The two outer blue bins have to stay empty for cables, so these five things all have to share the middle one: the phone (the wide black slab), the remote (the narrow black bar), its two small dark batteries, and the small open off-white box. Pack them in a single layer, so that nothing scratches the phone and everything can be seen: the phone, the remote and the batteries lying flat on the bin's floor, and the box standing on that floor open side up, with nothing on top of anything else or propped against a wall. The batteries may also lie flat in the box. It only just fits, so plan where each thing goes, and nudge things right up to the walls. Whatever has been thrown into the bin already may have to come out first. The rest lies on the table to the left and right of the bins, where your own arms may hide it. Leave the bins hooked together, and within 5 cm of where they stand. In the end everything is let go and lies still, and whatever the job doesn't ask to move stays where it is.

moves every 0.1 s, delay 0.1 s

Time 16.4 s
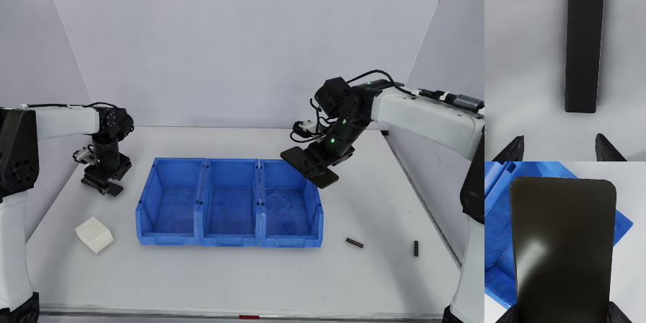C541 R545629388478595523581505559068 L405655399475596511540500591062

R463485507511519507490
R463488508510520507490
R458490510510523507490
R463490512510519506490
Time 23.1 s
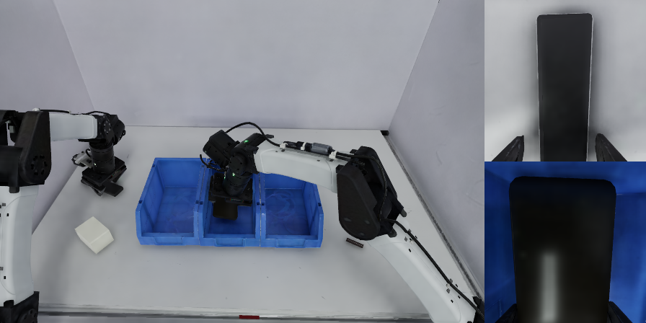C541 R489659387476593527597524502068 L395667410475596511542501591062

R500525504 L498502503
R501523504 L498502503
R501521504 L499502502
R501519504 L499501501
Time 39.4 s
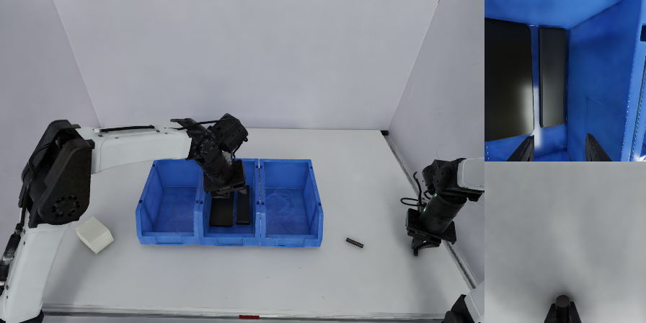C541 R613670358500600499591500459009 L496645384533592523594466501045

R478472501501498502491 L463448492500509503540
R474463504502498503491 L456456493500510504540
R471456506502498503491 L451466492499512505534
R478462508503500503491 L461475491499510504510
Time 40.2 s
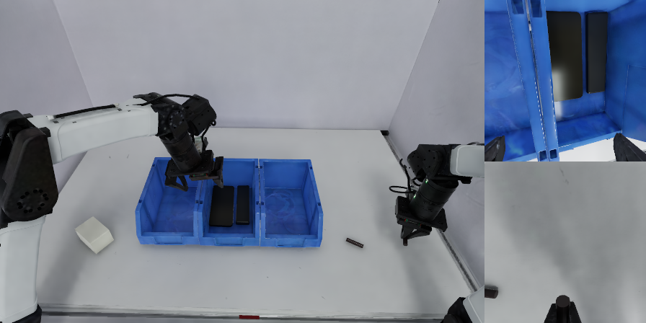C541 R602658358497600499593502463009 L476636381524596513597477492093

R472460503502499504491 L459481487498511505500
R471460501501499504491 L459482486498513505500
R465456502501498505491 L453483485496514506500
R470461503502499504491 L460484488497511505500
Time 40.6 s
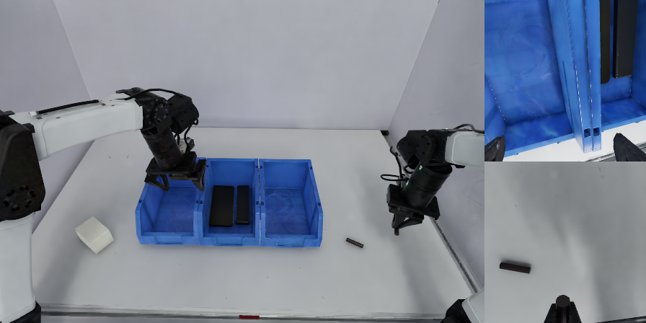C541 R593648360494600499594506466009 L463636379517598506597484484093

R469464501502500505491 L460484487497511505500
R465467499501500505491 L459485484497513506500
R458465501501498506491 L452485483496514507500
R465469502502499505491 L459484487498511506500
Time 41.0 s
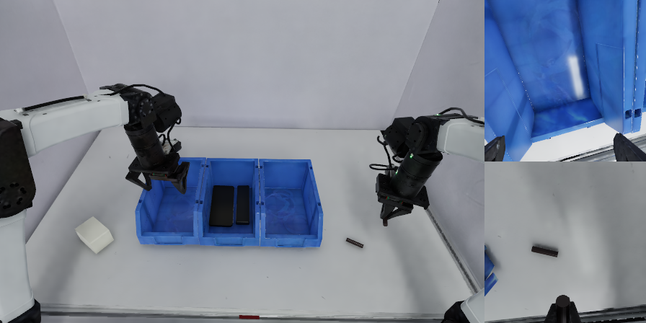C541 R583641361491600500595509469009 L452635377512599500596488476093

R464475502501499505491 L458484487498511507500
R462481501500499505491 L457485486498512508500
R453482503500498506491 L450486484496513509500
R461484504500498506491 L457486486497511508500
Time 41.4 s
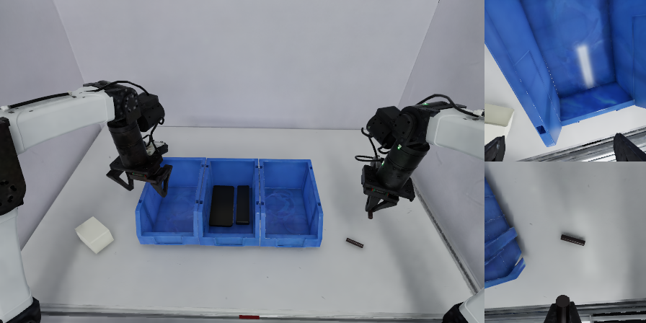C541 R573635361487599501595513473009 L440635375506600495595493469093

R461487504500499506491 L456486486497512508500
R459490504501499506491 L456486484497513508500
R452491505501498506491 L450487483496514509500
R457491505502498506491 L457486486497511508500
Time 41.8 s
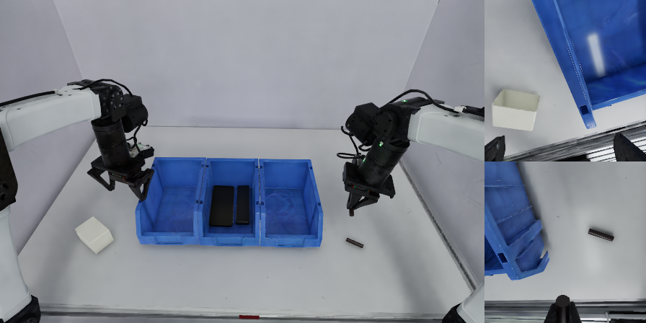C541 R562634361483599499596516476009 L428635374499600490592497462093

R457490509503499507491 L459490486495512508500
R456490511504499508491 L462496485493513509500
R448490512504498509491 L457501484491513510500
R454490510504497508491 L464499486492511509500
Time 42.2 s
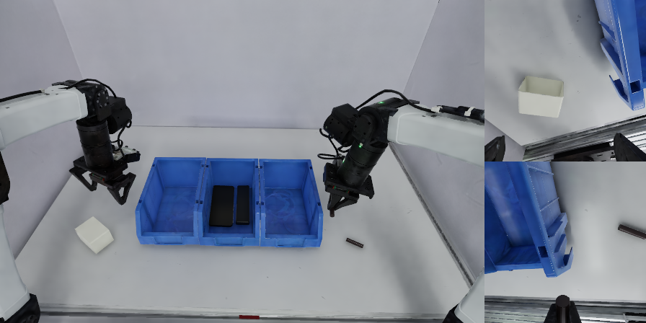C541 R550635362480598498596519478009 L417635372491599486589502454093

R454490510503498508491 L473505488491510508500
R454489511503498508491 L482512490489510507500
R446489511504497509491 L484521489486509507500
R454490508503497508491 L486519490488507506500
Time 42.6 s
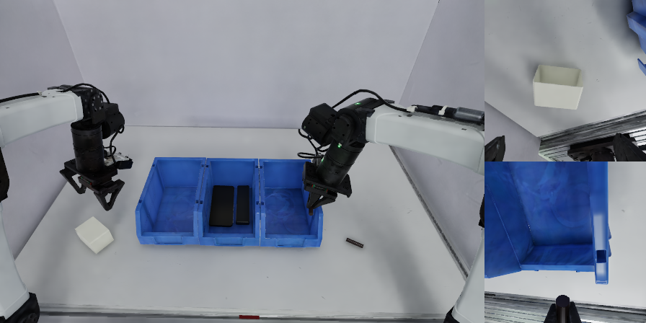C541 R539635363476597498596523482009 L411639370484597481585504448093

R454490507503497508491 L489517492489506505500
R453489508503498508491 L492514495492505504500
R446489510504497509491 L494516496492505504500
R453490507503497509491 L494513496493504504500
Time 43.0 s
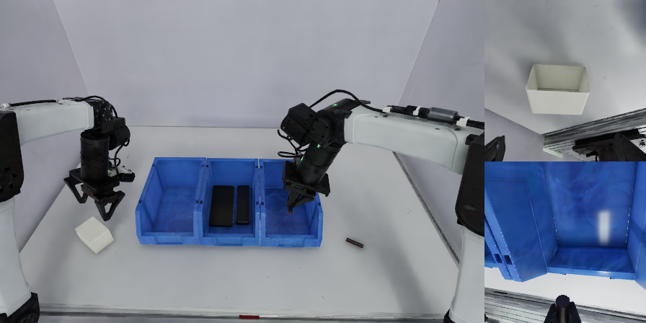C541 R527636365472596498595527485009 L409646369479594472583502444093

R453490506503497509491 L495509496494504503500
R452488507503497509491 L496506496494504503500
R445487509504497510491 L496505496494504503500
R452488505503497509491 L497504496495504503500
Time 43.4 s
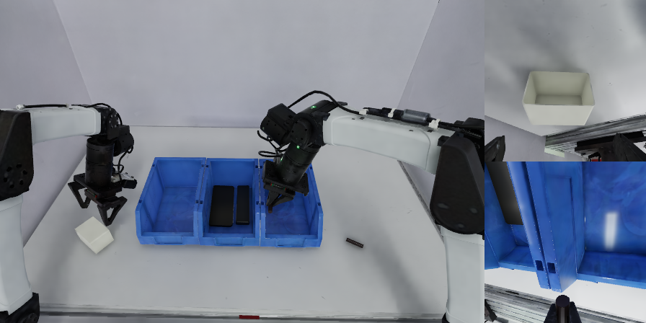C541 R515636366468595498594531489009 L408650369477592467582500443093

R453490504502497508491 L497499497497503502500
R454489505502497508491 L497495497498503501500
R451488506502496509491 L497494497498503501500
R463490500501497507491 L497494497498503501500
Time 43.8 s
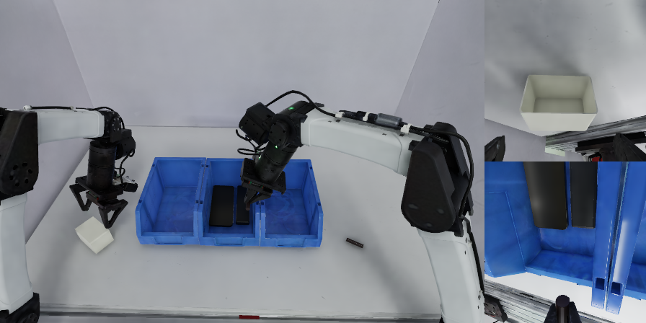C541 R502637368463593499593537493009 L408652369476591466582500443093

R468490498500497506491 L497494497498503501500
R472489498500498505491 L497494497498502501500
R471487500501498505491 L498494496
R474490498501497505491 L499495497
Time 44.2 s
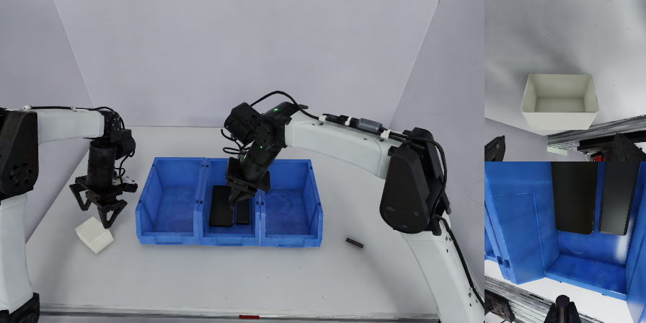C541 R493637369460591499591540495009 L408652368475590465581500441093

R480491495500497504491 L499496498
R483490496500498503491 L500497500
R483489497500498504491 L500497501
R483489497500498504491 L501498502
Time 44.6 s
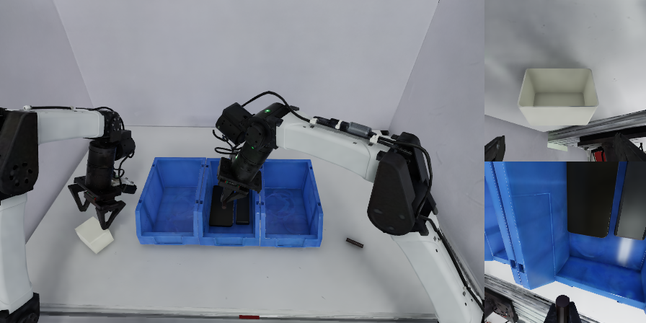C541 R489637370458591499591542496009 L407651367474589464581499441093

R483491495500498503491 L501498502
R483491495500498503491 L501498502
R485490495500498503491 L501499502
R489490495500498503491 L500499502
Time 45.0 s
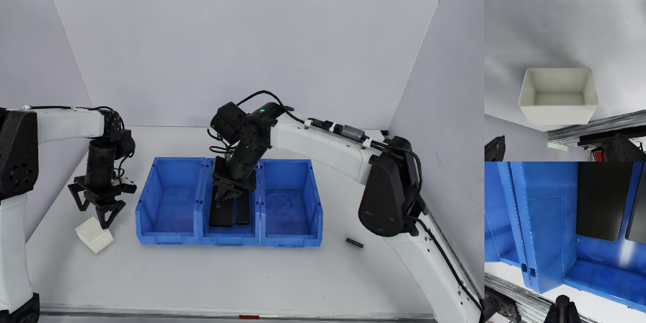C541 R486637370457590499590543497009 L407651368474590464581499441093

R492490495500499503491
R493489496500499503491
R493489496500499503491
R493489496500499503491
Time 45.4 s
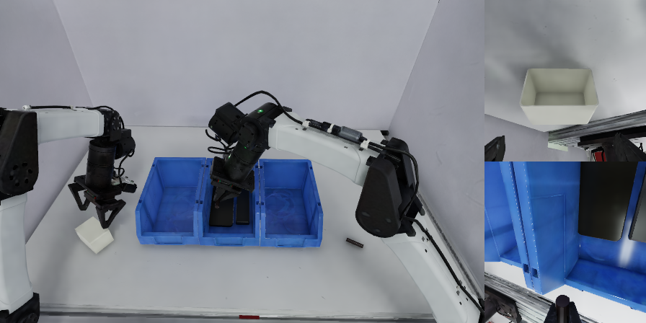C541 R485637370457590498590543497009 L407651368474590464581499441093

R493491496
R495494496
R498498498
hold
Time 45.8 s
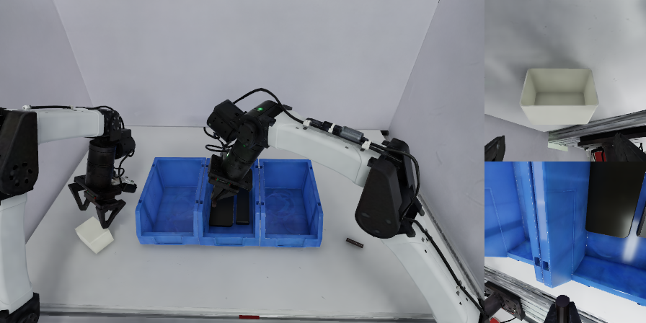C541 R484635369455589498589545498009 L407651368474590464581499441093

R500499501
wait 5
R500509501 L499507498
R499519501 L497514497
R497534501 L495522495500501500500
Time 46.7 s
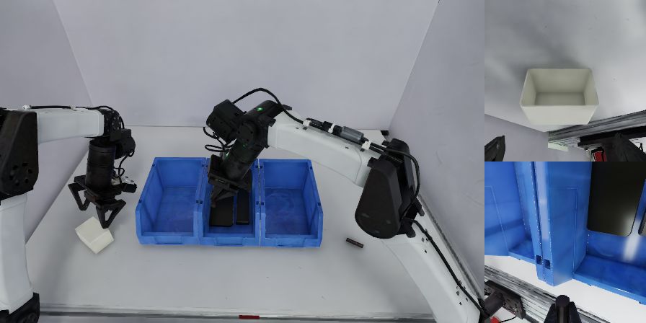C541 R483636368455589497589545498009 L407651368474590465581500441093

R496542500 L494528492
R493531502502500502491 L494525493
R490529503504500504491 L493525495
R488526504505500505491 L492524496
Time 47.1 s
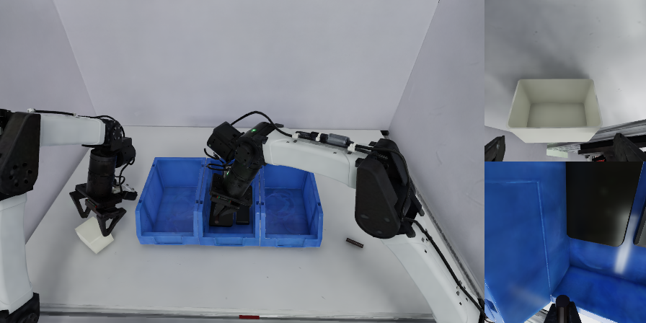C541 R484649368458591495591542497009 L407657366474590464580499440093

R491531502503499503491 L492523495
R492528502503499503491 L492521494
R492524503503500503491 L493519495
R495527501 L493517494
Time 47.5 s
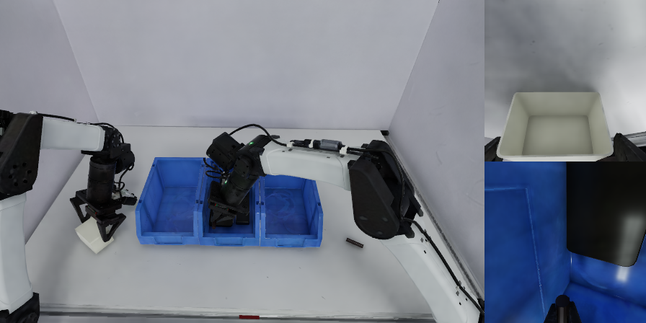C541 R482656368456590497590544498009 L406661365475590466580500440093

R496523499 L493514495
R497521499 L494512495
R498518498 L495510495
R499518498 L495509494
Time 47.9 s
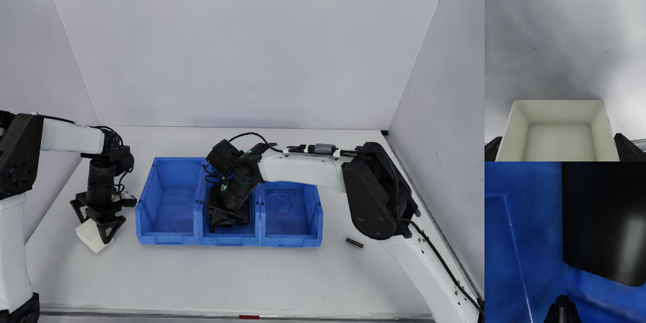C541 R481660369455589498589545498009 L405663365475591467580500440093

R500517498 L495509493
R500519497 L495508493497501501500
R501520497 L495507494
R501520496 L497505497
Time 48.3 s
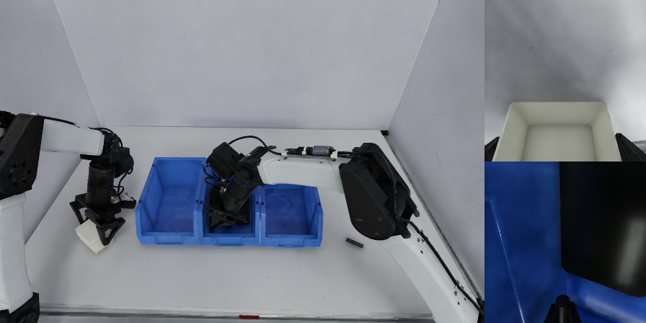C541 R481662369454589498589546498009 L405664364474591466580500440093

R501517497 L498504498
R501514497 L499504498
R501511497 L500503498
R501510497 L500502498
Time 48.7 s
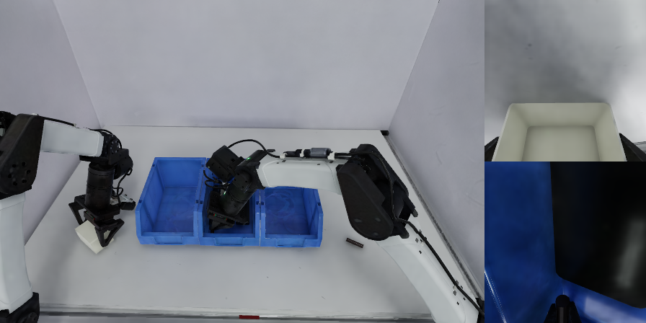C541 R481664369454589498589546498009 L404665364474590466579500439093

R502510497500499499514
R502509497500499499508
R502507499500500499507
R501504500
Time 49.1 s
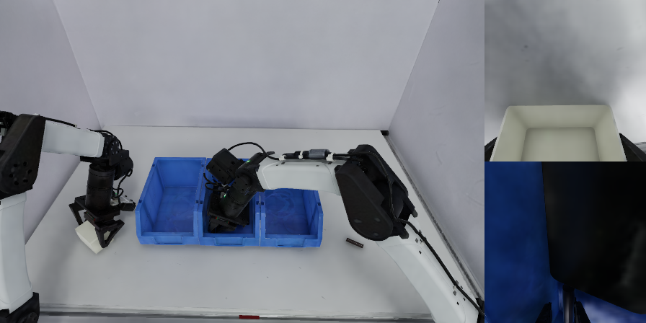C541 R481666368454589497589545498018 L404665364474590465579500439093

hold
hold
hold
hold
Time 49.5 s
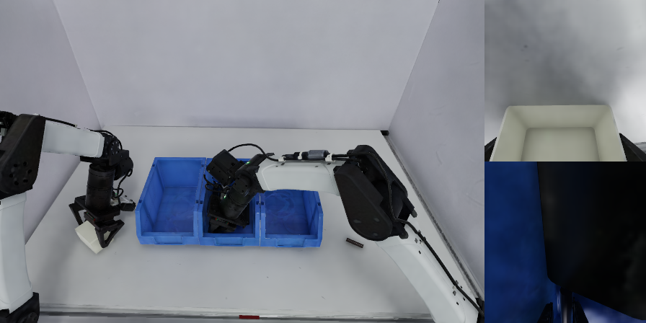C541 R481667368454589497589546498017 L404665364474590465579500439093

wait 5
R504492500 L500500500500499500472
R508485500 L500500500500499500472
R509470500 L500500500500499500482
R509454500 L500500500500500500495
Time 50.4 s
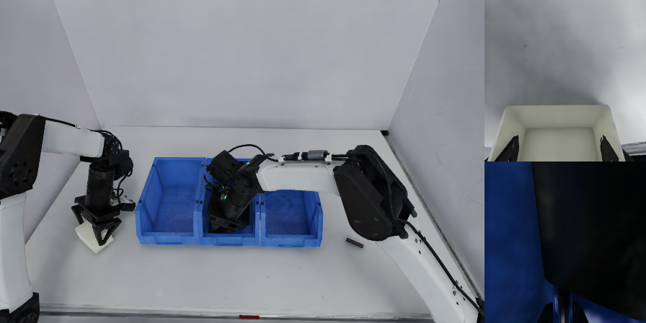C541 R481667367455589497589545498017 L404665364474590465579500439070

R507447502502500502500 L500500500500500500495
R504433503503499504500 L500497501502499499495
R500424505504499506500 L500494502504498499505
R498418506505499506500 L501492503506498498500
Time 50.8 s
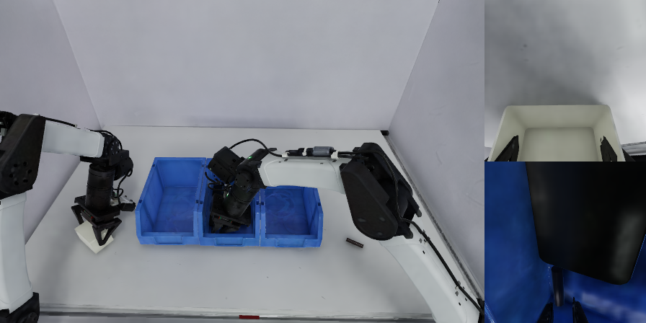C541 R484662366458591495591542497017 L404665364474590465579500439070

R499429505504499506500 L501491503506498498500
R508433502504498504500 L502486507510497496500
R517435500504497502500 L503481512515495495500
R521432500504496501500 L503476515518494494500
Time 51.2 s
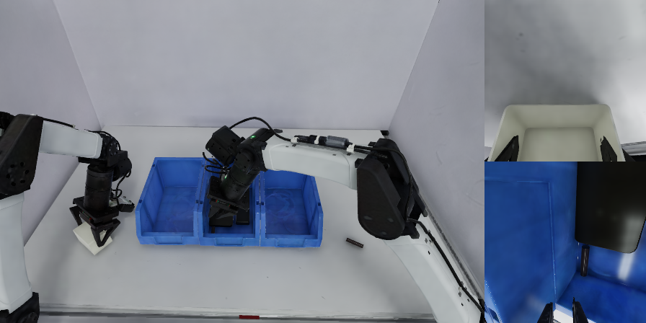C541 R483649367456590497590544498017 L403665363474591466580500440070

R532438501506494501520 L504477517520494493500
R543448502508492500520 L504482518521494493500
R554462499508490497514 L505487518521493493500
R544472499507491497500 L505490517517494494500
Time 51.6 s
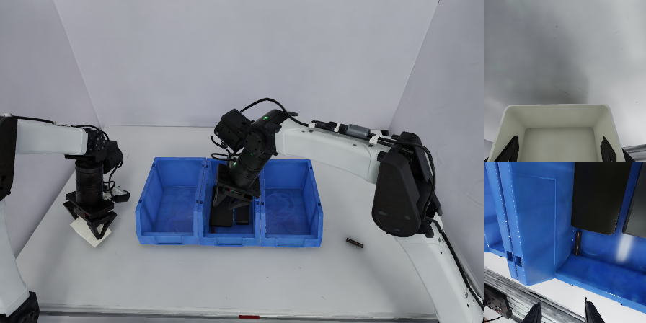C541 R490638366458591497590542504036 L403660365480596479583505444070

R542480499507491497500 L505490520519494493500
R543484498507490496500 L506490521520494493500
R550485497507489495500 L505490521522494492500
R539479502508491498500 L506489521519495493500
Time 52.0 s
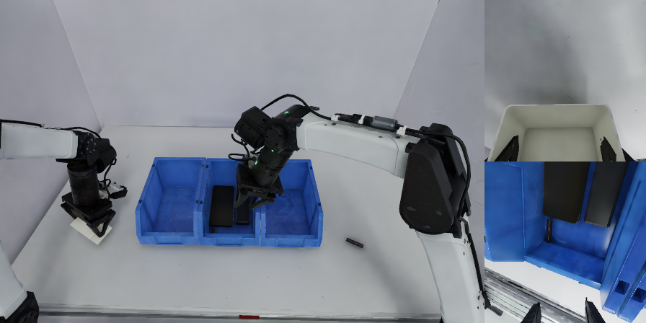C541 R503638365464593496592537512037 L403659366484598489585508449070

R540477502508490498500 L506489524520495493500
R542480499508489498500 L506491525521494493500
R550484496508488496500 L505491524522494492500
R542484498507491497500 L505489523520494493500
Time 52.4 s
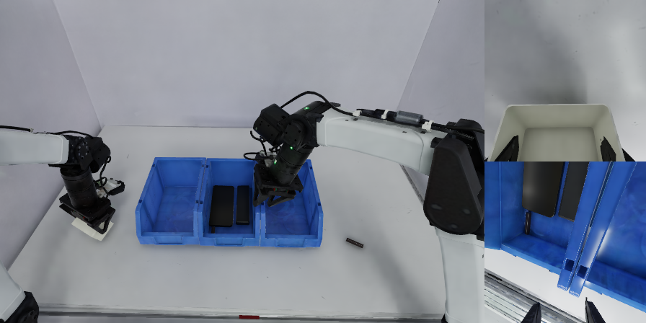C541 R514636365467594498592532521037 L404659368488599500588510453070

R541482499507490497500 L506488527521495493500
R541483498507489496500 L506489528523494493500
R550487496507488494500 L506490527524494492500
R542486497506490496500 L505488526521495493500
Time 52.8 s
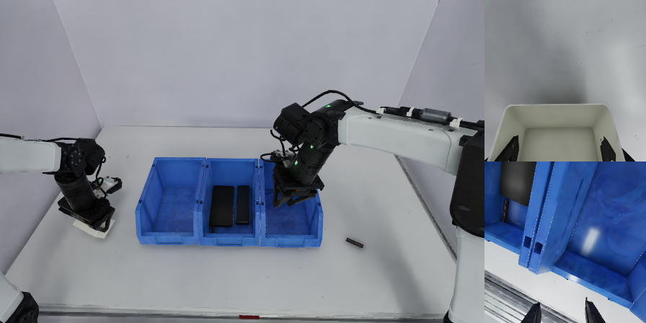C541 R526636364472596499591527530037 L404660370492599511590512458070

R543485497507490496500 L506485530523495492500
R543486496507489496500 L506485532524495492500
R550488494507488494500 L506486530525494492500
R541488496506490495500 L506484529522495493500
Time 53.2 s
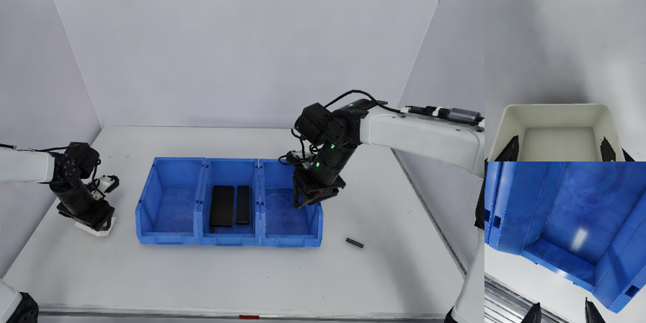C541 R538635364476597502590522539037 L404661372495597523592513464070

R541489496506490495500 L506482532524495492500
R543493495506489494500 L506483532525495492500
R550496493506488493500 L505483531526494491500
R541494496506490495500 L505483529523495493500
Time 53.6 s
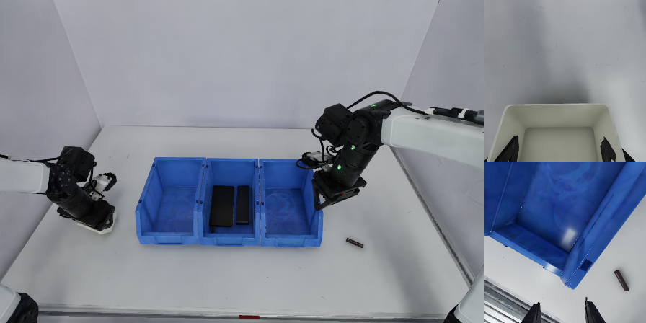C541 R550635363481598504587515546037 L404661375498594535594513470070

R537499497506490495500 L505483530523495493500
R536507497506489495500 L505483530524495492500
R540516496506489495500 L505483530526494492500
R531509501506491497500 L505483526522495493500
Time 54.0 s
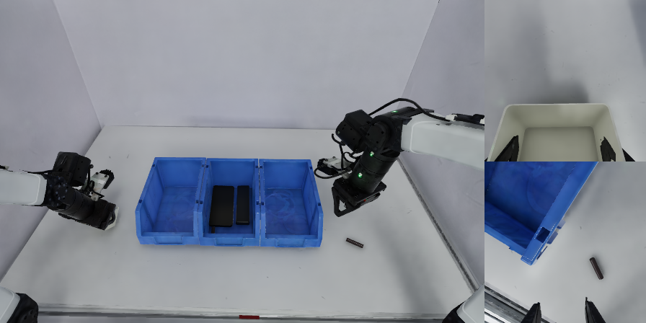C541 R562639361487599504584509554037 L405661378500588548596513476070

R521513505508492498500 L504483527523495493500
R514519508508492499500 L504483527524495492500
R513524505507493499500 L504483527525495492500
R513523507507495499500 L504484528526494492500
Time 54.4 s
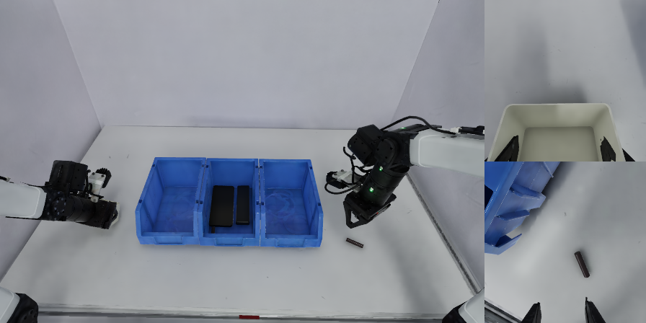C541 R569647359490599505580505559037 L405661381502580560598511483070

R509519510508496500500 L504485529527494492500
R506516511507496500500 L504485528526494492500
R505513510506497500500 L504488526526494492500
R505511510505497500500 L503490523525494493500
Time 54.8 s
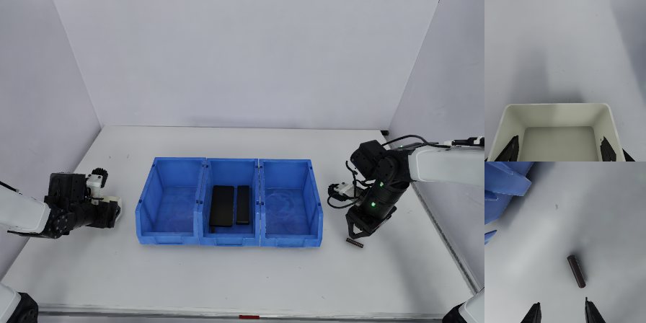C541 R572655359491599508578502562037 L405662386503568573599507490070

R505509507504498500500 L502490519522495494500
R504505506 L501492515519495495500
R503501505 L502493512516496496500
R503499505 L502494510514496497500
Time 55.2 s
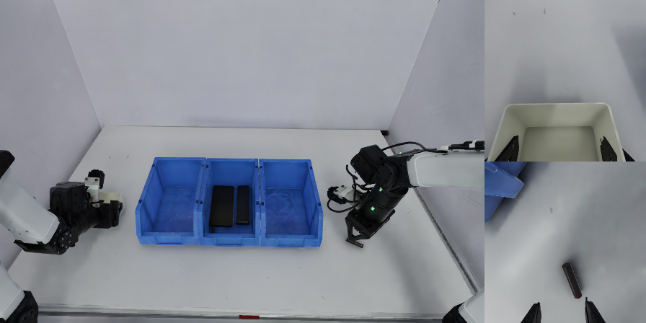C541 R572658360491599510577501564037 L405663390503554584600502496070

R503499503 L502496507511497498500
R504499502 L502499505508498499500
R503499501 L502501504506499500500
R502499501 L502501502504499500500
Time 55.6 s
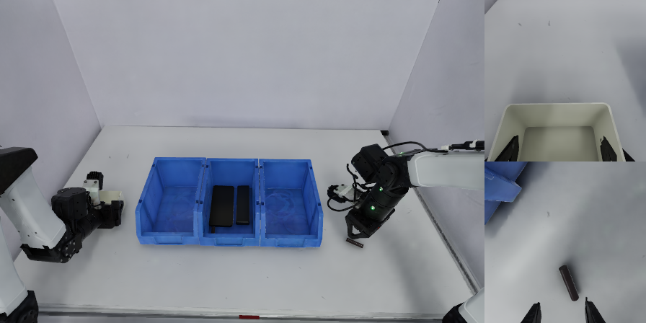C541 R572658361490599512577500564037 L405663392501546589600500499070

L503501501
L503501499
L503501499
L503501499
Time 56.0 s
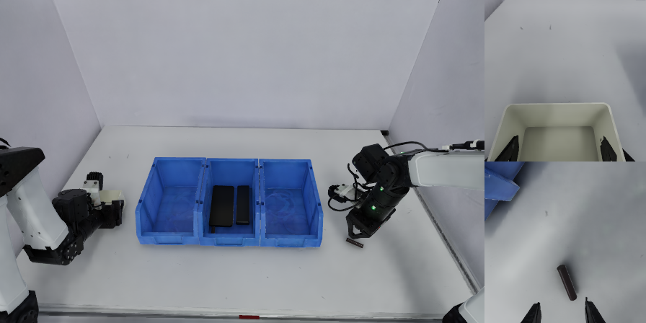C541 R573658361490599512577500564037 L405663392501544590600500499070

L503501499
L502501499
L502501499
L502501499
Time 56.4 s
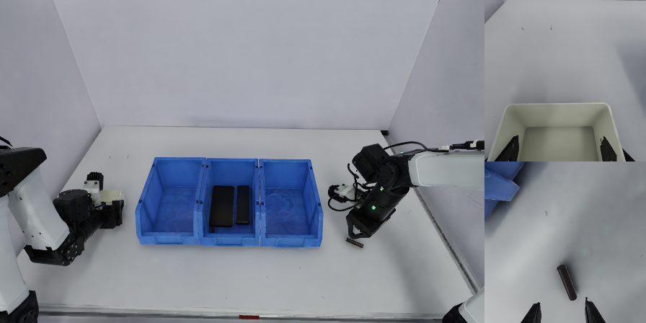C541 R573658361490599512577500564037 L405663392500544590600500500070

L502501499
L502501499
L502501499
L502501500
hold
R501506500500499500500 L501501500500501500523
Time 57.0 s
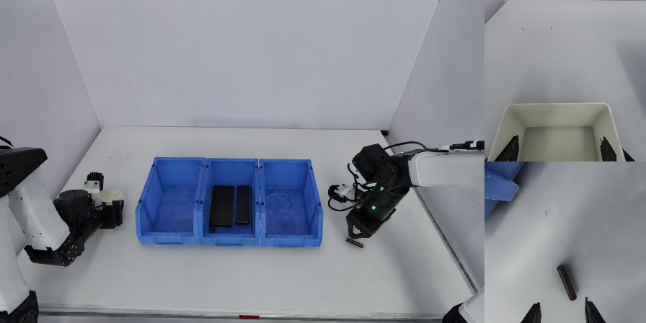C541 R573658361490599512577500564037 L405663392499544590600500500070

R501512500500497500500 L501501500500501500523
R502521500500495500500 L501499501500501500517
R502529500499494500500 L501488507505500499500
R501529500500494500500 L501481507501500500500
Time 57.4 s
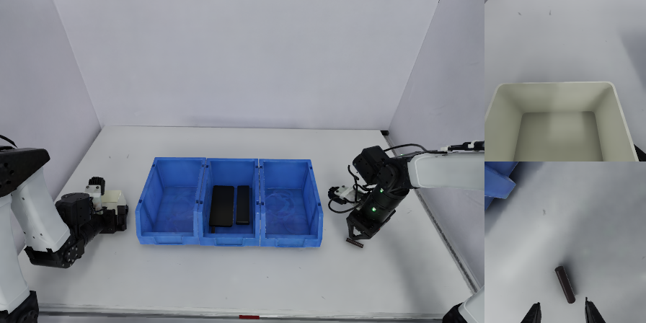C541 R574660361491599511576500565037 L405667390500548588600501500092

R499524503501495501500 L501477507497500500500
R497518504502497501500 L501469506490500500500
R497515505502498502500 L501465507485500499500
R497512502 L500469502478500500500
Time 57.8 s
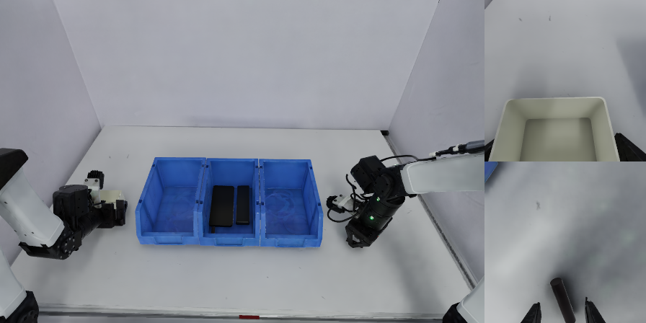C541 R574667361491599510573500568037 L406660391500551586600501499093

R498508501 L498477494471500500500
R498505500 L495486488466499500500
R498504500 L493489484464499500500
R498505499 L492496483472498500500
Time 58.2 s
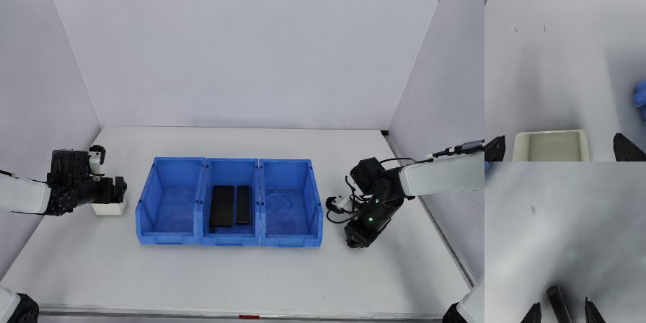C541 R574668362491599511573499568037 L407649395502567574600501497093

R498505498 L484498484476497500460
R498504498 L480502486479497501460
R498503498 L479497494483498500460
R498501499 L481495501487499500474
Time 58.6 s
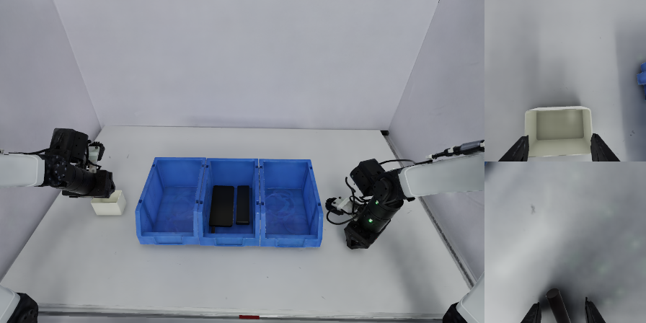C541 R574669362491599511573499569037 L405648391501583556600500498051

L485497500489500500480
L486498500491500501493
L487496502493500501500
L488495504496500501500
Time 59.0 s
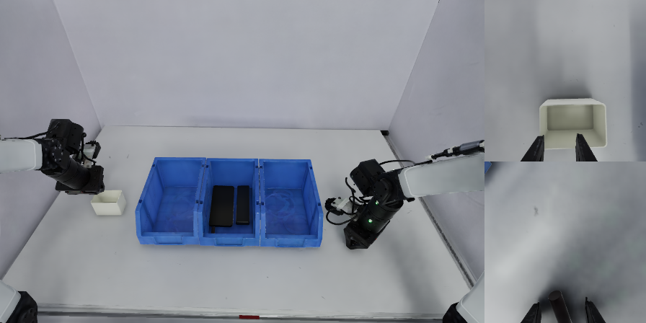C541 R574669362490599511573500569037 L401648391501589546600500499028

L488494505496500500500
L487493506496500500500
L488493507
L490493506
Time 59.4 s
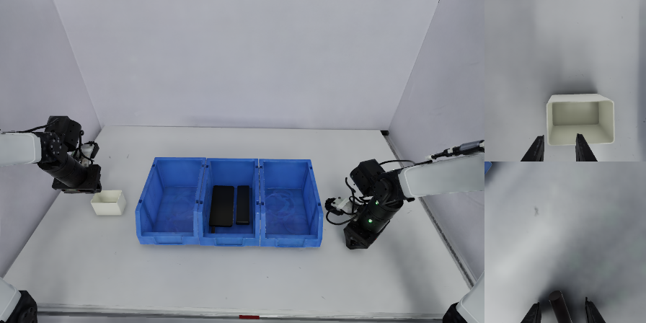C541 R574669362489599511573500569037 L399648391501591541600500499028

L493494505
L495493505
L494493507
L494493508
